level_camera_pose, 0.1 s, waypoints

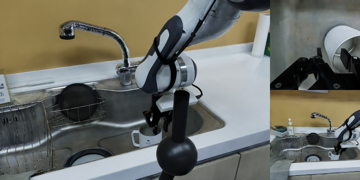R 95 559 773, 0 100 0, -92 0 -39, 40. Camera 742, 0 45 89, 100 0 0
R524640443500600500408500461040

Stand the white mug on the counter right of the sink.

R524640443500600500408500461000
